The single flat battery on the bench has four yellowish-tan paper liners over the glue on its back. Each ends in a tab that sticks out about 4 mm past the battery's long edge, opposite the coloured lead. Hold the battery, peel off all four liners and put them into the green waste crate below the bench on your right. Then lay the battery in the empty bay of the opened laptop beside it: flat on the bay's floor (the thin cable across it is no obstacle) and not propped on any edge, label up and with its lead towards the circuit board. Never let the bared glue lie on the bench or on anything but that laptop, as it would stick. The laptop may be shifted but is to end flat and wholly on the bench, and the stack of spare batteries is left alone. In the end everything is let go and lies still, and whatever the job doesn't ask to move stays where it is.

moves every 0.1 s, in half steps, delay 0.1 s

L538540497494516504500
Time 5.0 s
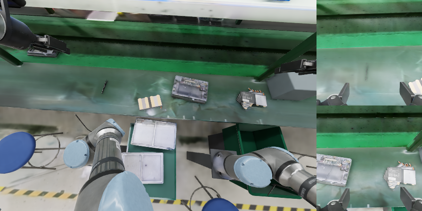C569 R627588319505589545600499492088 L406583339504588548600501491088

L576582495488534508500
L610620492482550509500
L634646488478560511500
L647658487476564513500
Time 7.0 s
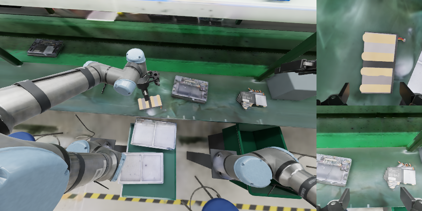C569 R627588319505589545600499492088 L483670332504599491527490404088

L522566495498510502500
L510538496
L504520498
L502510498
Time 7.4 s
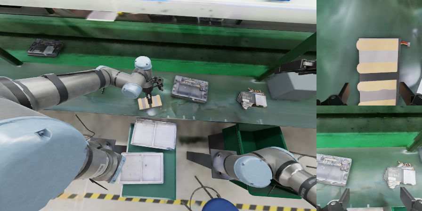C569 R627588319505589545600499492088 L487679332503599489521489403088

L502504498
hold
hold
hold
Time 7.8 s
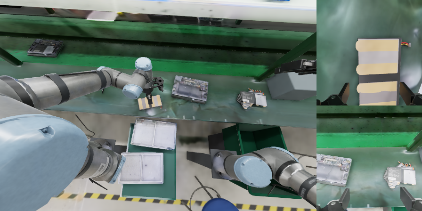C569 R627588319505589545600499492088 L487680331502599489521489403088

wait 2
L498526498
L498554496
L500558496
L500554496
L500536494
L500522492
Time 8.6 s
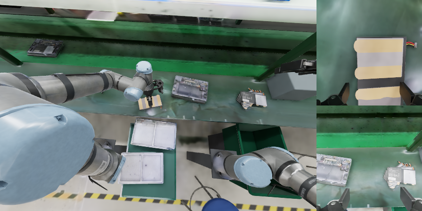C569 R627588319505589545600499492088 L487686331502599489521489403088

L502512490
L502506490
L502504488
L502502488
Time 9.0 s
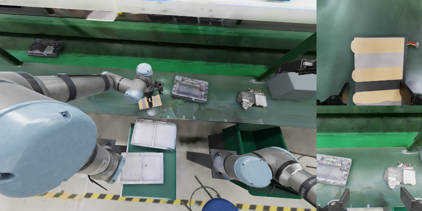C569 R627588319505589545600499492088 L488688330502599489521489403088

L504500486
L504500486
L505498482500498500500
L505498480
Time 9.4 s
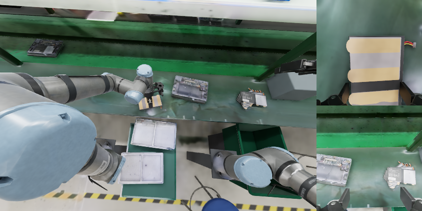C569 R627588319505589545600499492088 L488689328502599489521489403088

L505498474500494500500
L505498470500490500500
L507500464500488500500
L507498460500486500500
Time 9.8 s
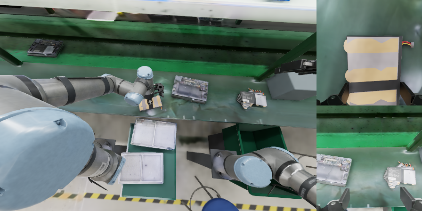C569 R627588319505589545600499492088 L488688325502599489523489403088

L509500456500486500500
L510498454500484498500
L512500452500484498500
L512498454500484498500
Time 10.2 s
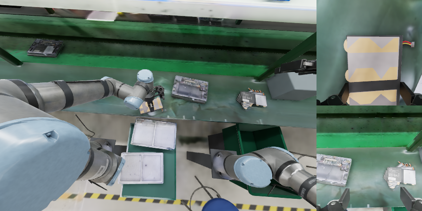C569 R627588319505589545600499492088 L489688320503599489529489405088

L512498454500484500500
L514498454500484500500
L514498454500484500500
L516500454500484500500
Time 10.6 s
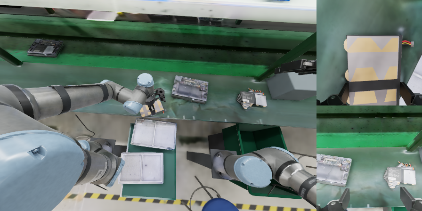C569 R627588319505589545600499492088 L490688315504599489536489407088

L515500456500486500500
L513500460500486500500
L513498464500488498500
L511498468500490498500
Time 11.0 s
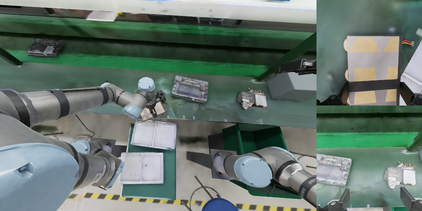C569 R627588319505589545600499492088 L492688309504599489541489410088

L509498476500492498500
L507498484
L502496494
L500492502
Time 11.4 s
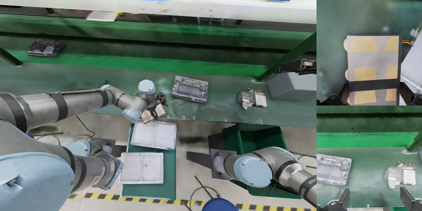C569 R627588319505589545600499492088 L493688306505599490545488411088

L498472506
L498454506502500502500
L496450498518500509460
L494454488533500517460
